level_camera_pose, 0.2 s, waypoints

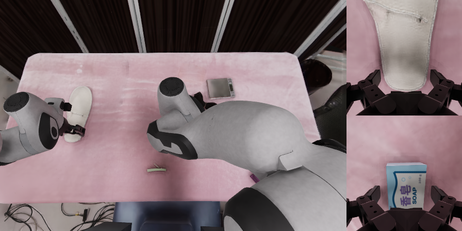R -2 819 276, 0 100 0, -62 0 -79, 85. L -430 834 237, 1 100 0, 100 -1 -4, 85. Camera 854, 0 93 36, 100 0 0
R500705319500600500438500421085 L393708309501600500600499496085

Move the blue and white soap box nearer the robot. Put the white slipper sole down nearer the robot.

R499707319500600500438500422085 L393711309501600500600499496085
